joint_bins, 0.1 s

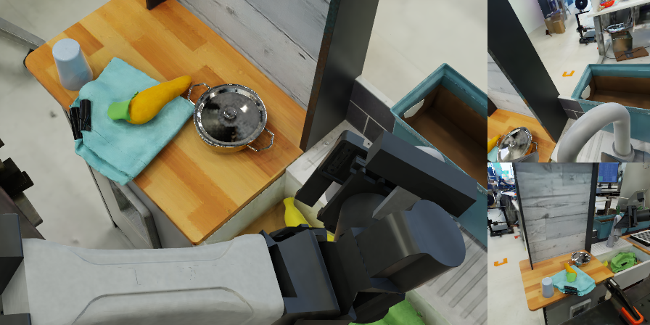R joints -26 163 133 -5 -54 -11, 634 -157 165, 79 52 -34, 43 -85 -29, 74. Camera 328 -326 822, 30 36 -88, 76 -64 0

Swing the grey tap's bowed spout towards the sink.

128 127 126 129 128 128 255
